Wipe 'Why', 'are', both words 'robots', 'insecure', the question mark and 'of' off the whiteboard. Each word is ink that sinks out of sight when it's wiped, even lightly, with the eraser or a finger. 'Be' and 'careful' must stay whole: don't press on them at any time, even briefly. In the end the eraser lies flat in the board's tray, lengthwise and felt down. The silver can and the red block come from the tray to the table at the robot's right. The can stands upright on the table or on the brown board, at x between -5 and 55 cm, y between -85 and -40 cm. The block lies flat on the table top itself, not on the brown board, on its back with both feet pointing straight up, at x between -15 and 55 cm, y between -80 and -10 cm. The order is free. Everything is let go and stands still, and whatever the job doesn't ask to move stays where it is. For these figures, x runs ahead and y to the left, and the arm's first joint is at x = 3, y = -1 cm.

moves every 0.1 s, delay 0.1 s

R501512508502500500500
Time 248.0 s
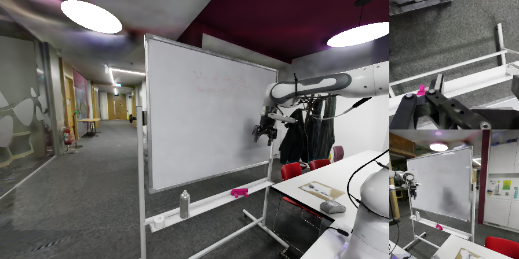C509 R594549435487599492404485476088e672484342

R503525517504501500500
R504536525505501500500
R506531521504501499500
R507532523505500499500
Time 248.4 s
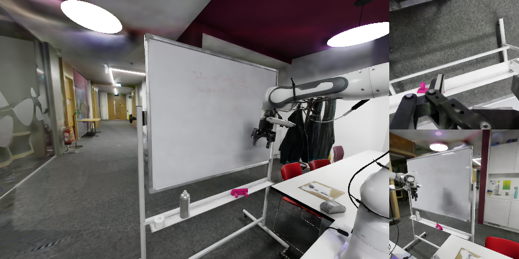C509 R594557439486599495404485478088e671484344

R507532525506500499500
R508536528507500499500
R508529522505499499500
R508530523505499499500
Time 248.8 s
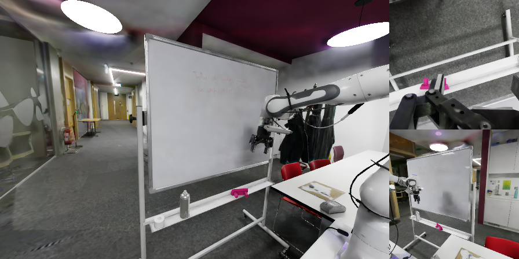C509 R595566445487599500403487478088e669483347

R507532525506499499500
R508536529507500499500
R507529522506500499500
R507530523505499499500
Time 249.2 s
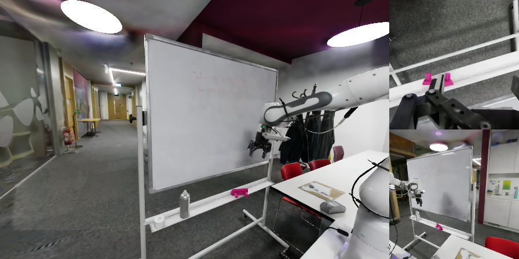C509 R596575451487599504403489479088e667483350

R507531525506499500500
R508536529507500500500
R508529523505499499500
R508530523505499499500
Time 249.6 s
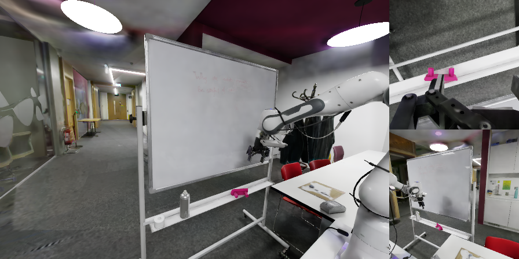C509 R598586458488599510403490479088e664483355

R507531525506499499500
R507535529507500499500
R507529523505500499500
R506531524505500499500
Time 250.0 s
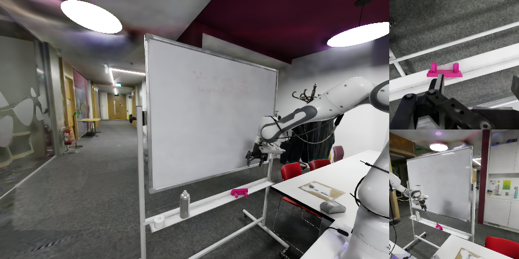C509 R599594464488598514403491479088e661483361

R506532526506500499500
R507536529507500499500
R506529523505501499500
R506530523505501499500
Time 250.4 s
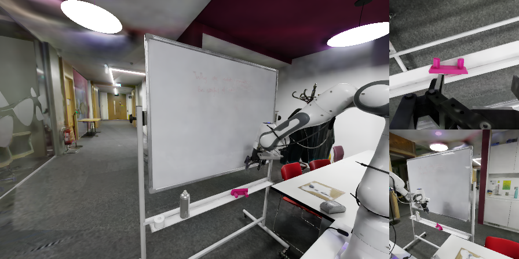C509 R600605471489597520403493478088e657484370

R505531526506502499500
R505535529507502499500
R504528524505502500500
R504531525505502500500
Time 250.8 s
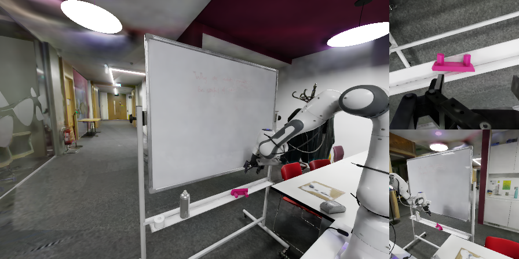C509 R602615477490596525402495479088e654487378

R504532528505502500500
R504535532506502500500
R502527527505502500500
R501530529505502500500
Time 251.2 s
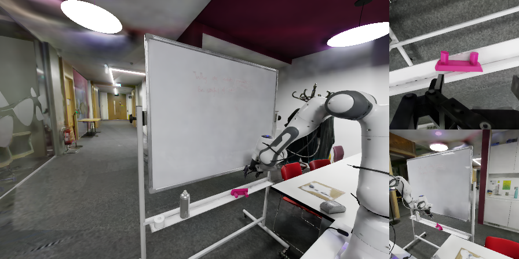C509 R604624483490595529402496480088e650490387

R499531531506502500500
R499535534506502500500
R498529527505501500500
R498531528505501499500
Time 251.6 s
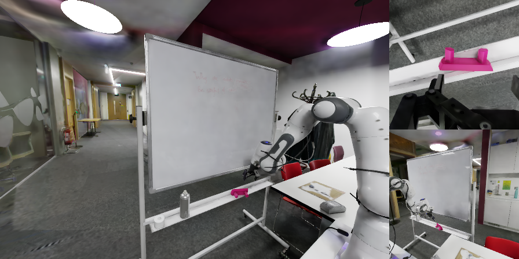C509 R605633489491594534402497481088e646496395

R498533530506501499500
R498534532507502499500
R498529528506501500500
R498527526505501500500
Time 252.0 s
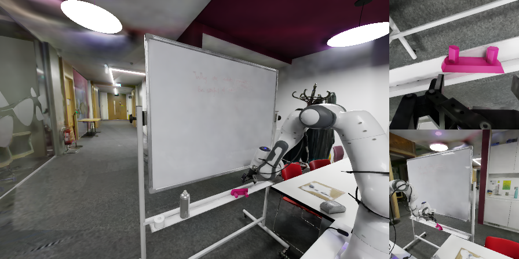C509 R606643495492592538402499482088e640503403

R498522525505501500500
R499518524505501500500
R498515521504501500500
R497513518504501500500
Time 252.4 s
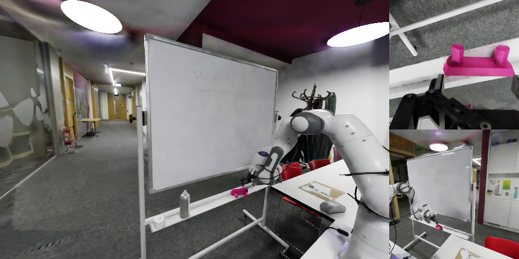C509 R607650500492591541402499483088e635509408

R497510516503501500500
R497508514503501500500
R498507513
R498507513503501500500
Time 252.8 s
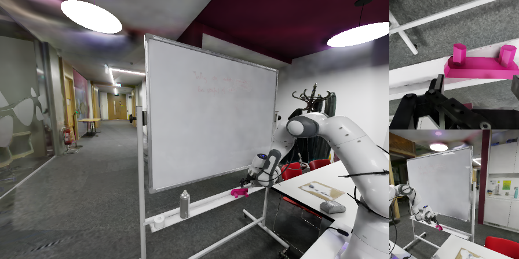C509 R607653502493590542401500483088e633513410

R498507513503501500500
R498505511
R497503509
R497500508
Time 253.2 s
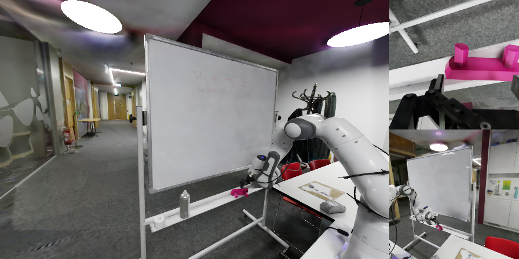C509 R607655504493590543401501483088e632515411

R497498507
R498498507
R498498505
R499500503
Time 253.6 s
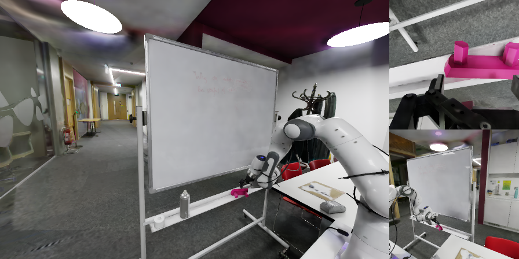C509 R607655505493589544401501483088e631516411

hold
hold
hold
hold
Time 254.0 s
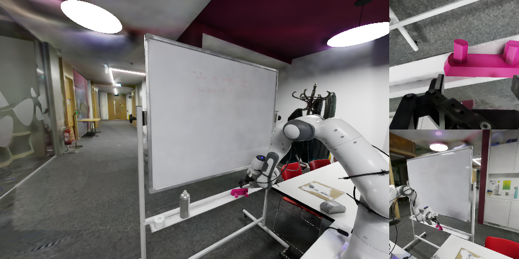C509 R606655506493589545401501484088e631516411

hold
hold
R507512499500500501469
R513524499500500501469
R516530499500501501473
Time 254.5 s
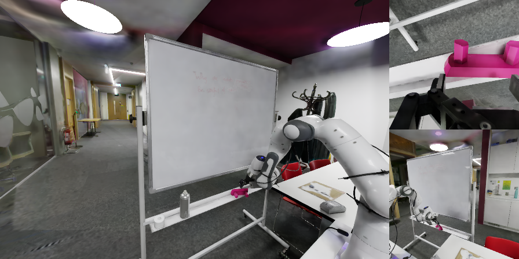C509 R607656506493589545401500484074e630518413

R515533502500501501483
R510530506500500501494
R505525509
R501518509
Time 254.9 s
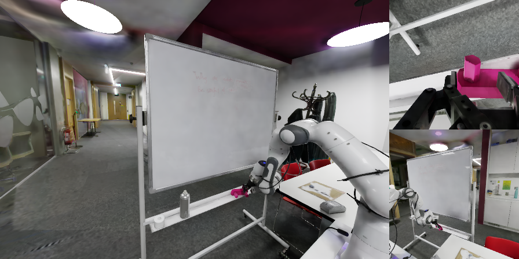C509 R612666506493589545401500485058e629523416

R498515509
R497512507
R496511507
R497511506
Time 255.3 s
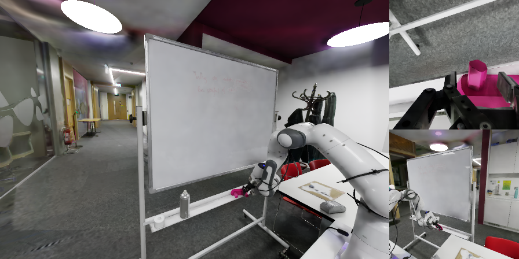C509 R612669508494589545401501484058e629528419

R497511506
R497511506
R497509505
R498506503
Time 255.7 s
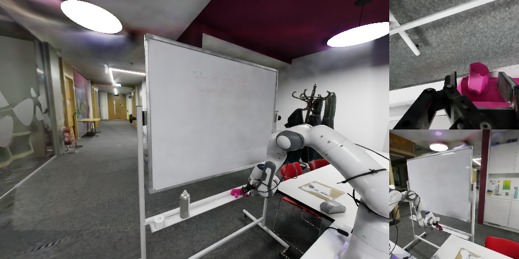C509 R611672509494589545401501484058e629530420

R498504502
R498502501
hold
hold
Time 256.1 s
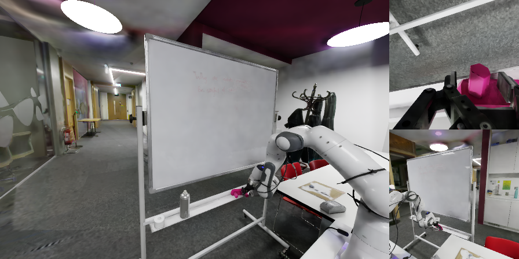C509 R611673510493589545401501484058e629531420

hold
hold
hold
hold
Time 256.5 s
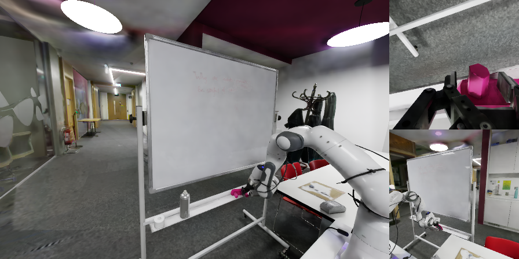C509 R611673510492589545401499486058e630531421

hold
hold
hold
hold
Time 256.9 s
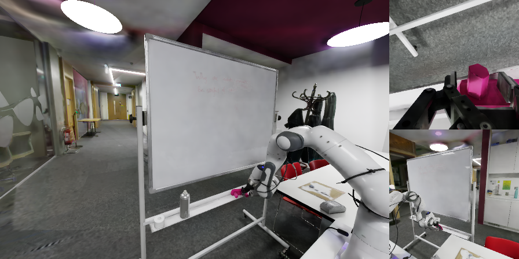C509 R611673510492589545401499485058e630531421

R501499500500500499460
R501499500500500499460
R501499500500500500460
R501499500500500500460
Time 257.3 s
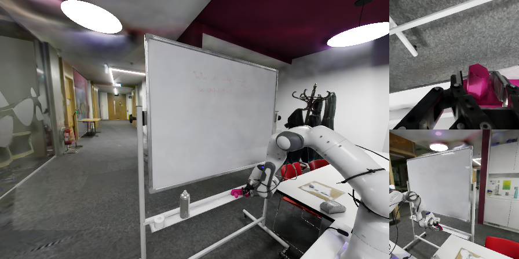C509 R611673510492589545401499484033e630531421

R501499500500500500467
R501499499500500500475
R501499499500500500475
R501499499500500500475
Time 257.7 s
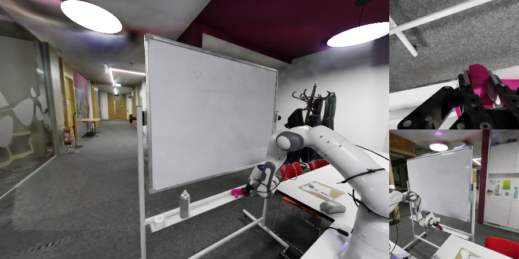C509 R611673510492589545401499484025e630531421

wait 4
R507477493499500499490
R512455486499499498490
R525442481496494492490
R537437477492490487490
R544446477489487482490
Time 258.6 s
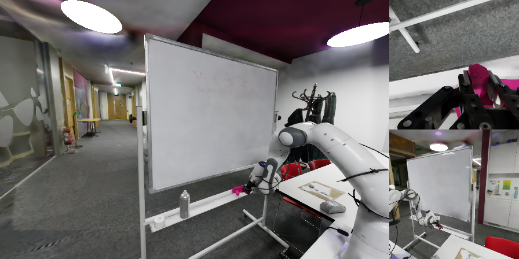C509 R614665509494589544402503481025e633524418

R548456479488485481490
R546467481488484481490
R543475483487484481490
R541479485487484481490
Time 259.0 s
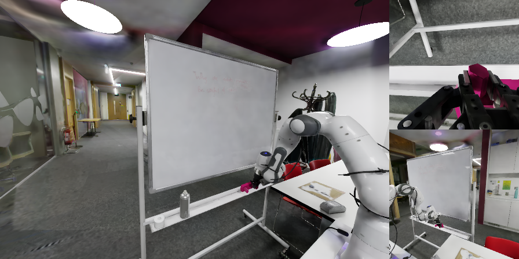C509 R630651505508594533409520463025e642510411

R540479487488483481490
R539479490488483481490
R539479492489483480490
R538480494489484480490
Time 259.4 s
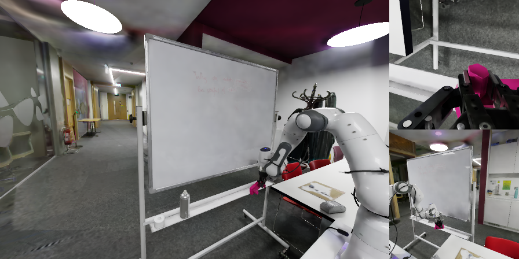C509 R641647502519595525420530447025e646505409

R538480497489484480490
R538481500490484480490
R539482502490484479490
R538484503490484479490
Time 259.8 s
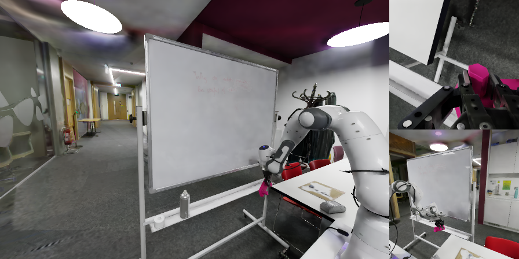C509 R655643500536592519440538429025e648503407

R537484503490484479490
R535485504490483479490
R534486505490483479490
R533487505490483478490
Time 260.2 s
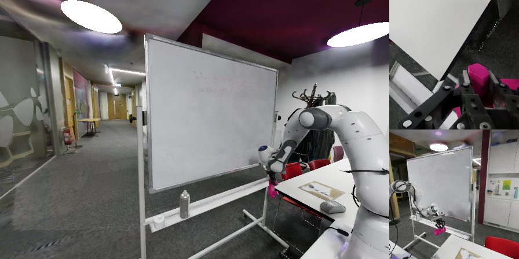C509 R666639499550585516462539416025e648503406

R533489506491484478490
R532491508491484478490
R532493509491484478490
R531495510490484478490
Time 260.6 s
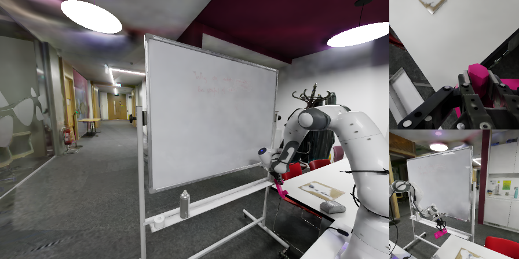C509 R677637498563576518484534407025e647503407

R531495511490484478490
R530495512491483478490
R530494512491483478490
R530496512491483478490
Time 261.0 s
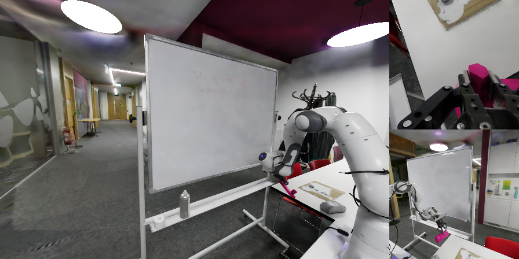C509 R687636499574564522507525403025e645506409

R530497511491483478490
R530503510491483477490
R530508509491483477490
R524517507493486481490
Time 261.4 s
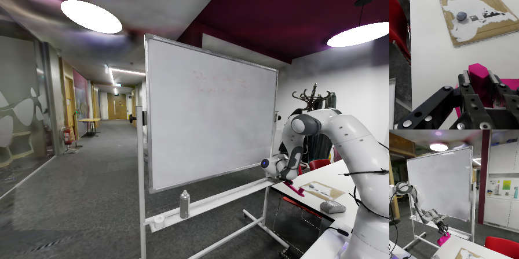C509 R696638501581551529528510405025e642510412

R518522507495490485490
R512521508498492488490
R507515512501494491490
R503512513503496494490
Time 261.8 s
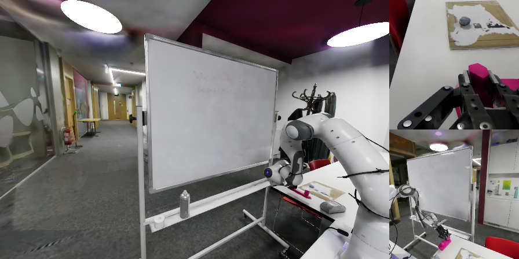C509 R702645499583545533538498407025e640516416

R500510513504498496490
R498508513505499497490
R498507513505499497490
R497507512505499498490
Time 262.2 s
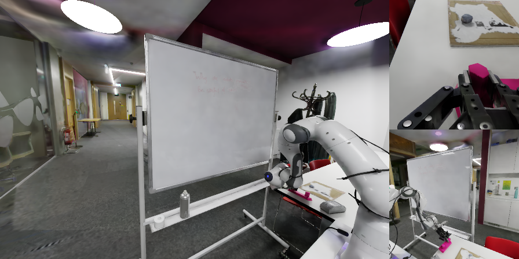C509 R703649500584543534539497408025e638520418

R497508511505499498490
R497508510505499498490
R497508510505499498490
R496508509504499499490
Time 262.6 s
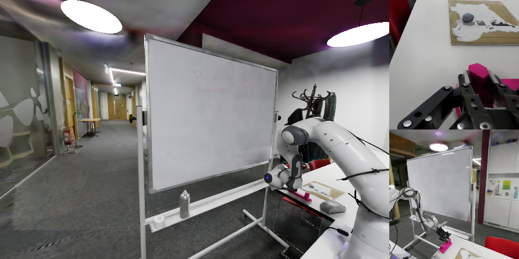C509 R703650500584542534539497408025e638522419

R496508509504499499490
R496508508504499500490
R496508508504499500490
R496508508504499500490
R496507508504499500490
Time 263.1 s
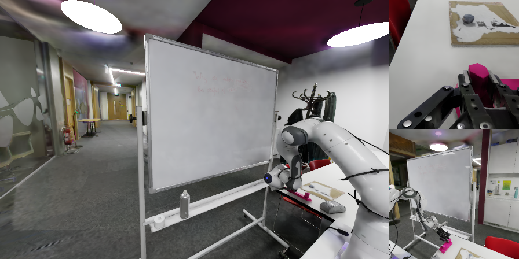C509 R703650501584541534539497408025e637522420

R496507507
R496507505
R497506503
R498505501
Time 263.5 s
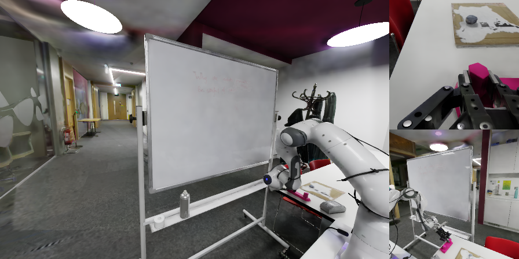C509 R702650502584539536540500408025e636524420

R499505500
R499505500
R499505500
R499505500
R499504500
R499504499
R499504499
R499504499
R500504499
R500504499
R499501499499500501540
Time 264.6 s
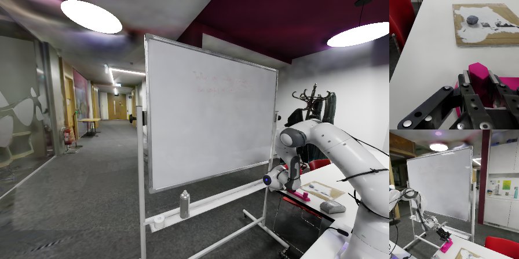C509 R702651503584539537540500408025e636524420

R499497499499500501540
R499496499499500501540
R499493499500501501540
R499491499500501501540
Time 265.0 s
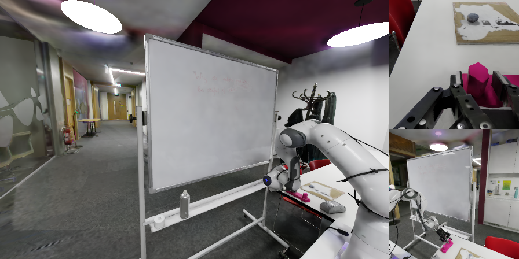C509 R702652502584540537540499408054e636525421

R499491499500501501534
R486478491500501501524
R473466484500501502514
R479453468498504508505
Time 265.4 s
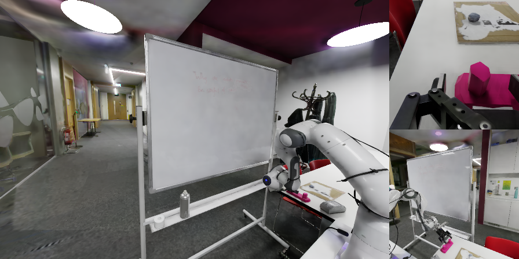C509 R699651503583540538541500409088e636522419

R492441450496507513500
R503448452495507512500
R516454450493508514500
R523464449492508517500
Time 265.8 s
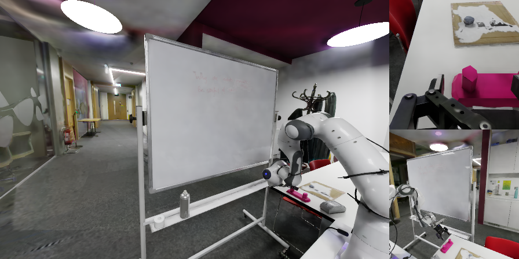C509 R696640496581547535538503407088e640511412

R527470448492508519500
R529474446492508520500
R528476444492508521500
R524479447493507520500
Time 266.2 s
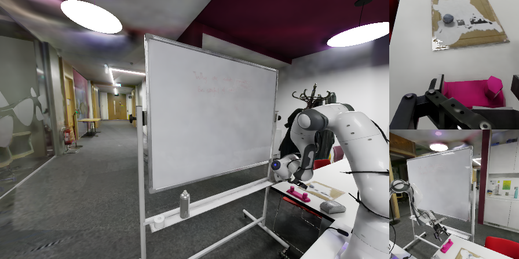C509 R706635485575561526530503405088e650500404

R522484447493506521500
R521488447493506521500
R519491450494506520500
R519494451494506520500
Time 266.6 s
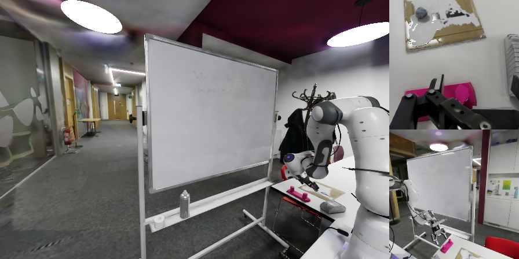C509 R715633474565574518523503403088e661494396

R518497452494505520500
R516499455495505520500
R509498465497503515500
R505498470498502513500
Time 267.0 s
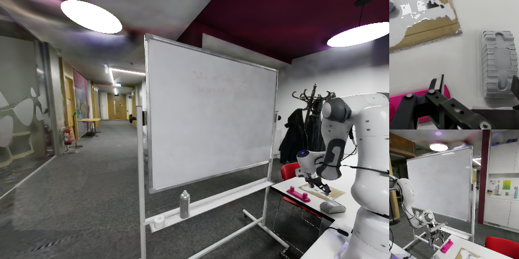C509 R723635463554584510516501401088e668491392

R502498474498501512500
R501499475498501512500
R502498477498501511500
R501497479499501510500
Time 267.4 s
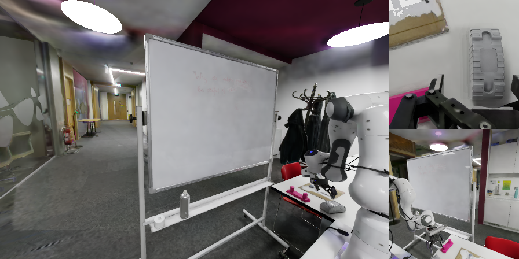C509 R726637458547588507514500401088e671490390

R499496482499501509500
R498495483500500508500
R497495484500500508500
R497495484500500508500
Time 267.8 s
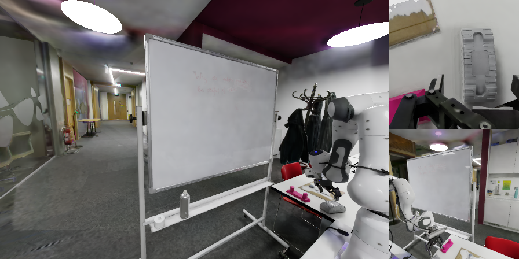C509 R728638455543590505512499401088e673490390

R497495485500500507500
R495494488500500506500
R493493490501499505500
R491493492501499505500
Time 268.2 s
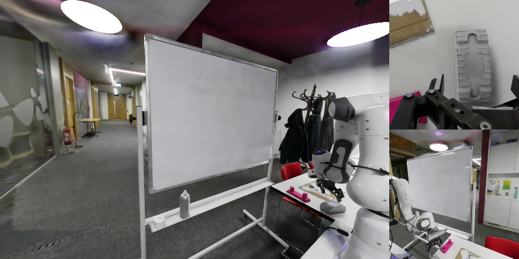C509 R729638453541591503511499401088e674490390

R491492492501499504500
R491492492501499504500
R491492492501499504500
R492492494501499504500
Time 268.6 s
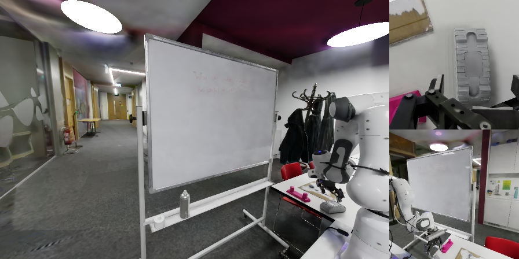C509 R728638452540592503511499401088e674490388

R495493496501499503500
R497494499
R498497501
hold
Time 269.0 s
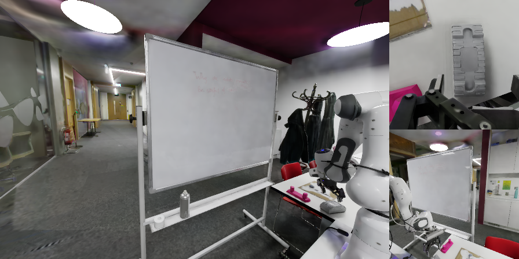C509 R727636451537593505512501401088e675488385

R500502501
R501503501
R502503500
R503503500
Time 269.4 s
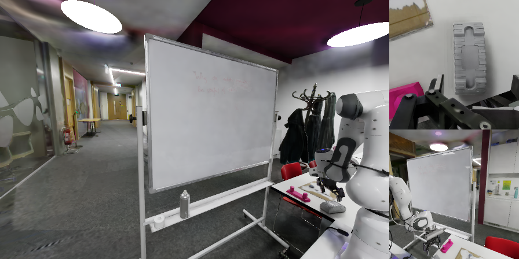C509 R726636451537593505512501401088e675488384

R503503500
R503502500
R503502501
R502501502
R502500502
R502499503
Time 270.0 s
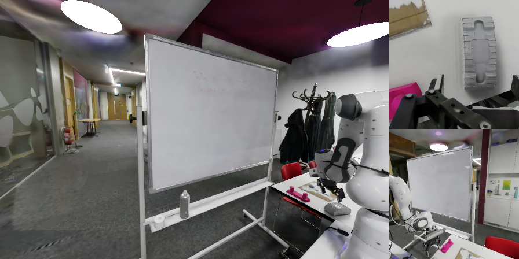C509 R727637451537593504512500401088e675488385

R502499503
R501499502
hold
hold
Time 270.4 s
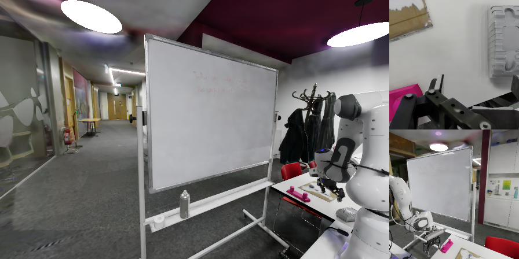C509 R727636452537593504512500401088e675489385

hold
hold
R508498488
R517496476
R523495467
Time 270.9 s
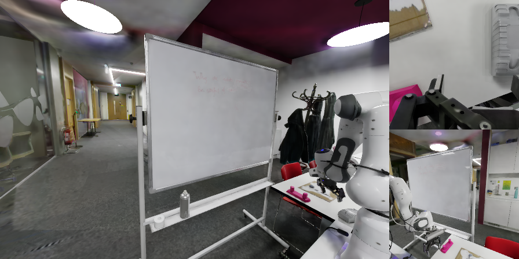C509 R729636450538593504512499401088e675488385

R526495460
R524495458
R518495463503499502500
R513506473503498503500
